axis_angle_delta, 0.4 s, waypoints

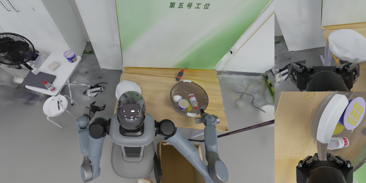R 256 -639 140, 58 -23 -79, 80 36 48, 20. L 305 328 143, 79 -23 -57, -26 -96 2, 103. Camera -176 -24 1310, 47 0 -88, 3 -100 2

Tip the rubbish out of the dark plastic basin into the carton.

right position: 0.4 0.0 0.9; rotation: -0.23 -0.97 0.03 0.9; gripper: 0.0
